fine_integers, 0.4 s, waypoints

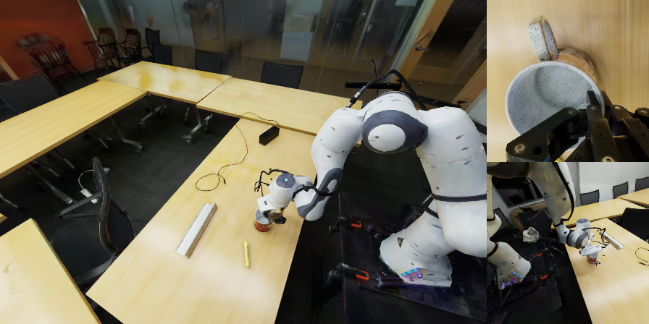R 511 -74 71, 9 -3 -100, -95 29 -10, 6. Camera 494 433 978, 21 -68 -70, -96 -28 -1
51080,-7391,7132,-18394,24737,-1258,632

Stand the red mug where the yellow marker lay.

51049,-7376,7396,-18378,24748,-1271,8
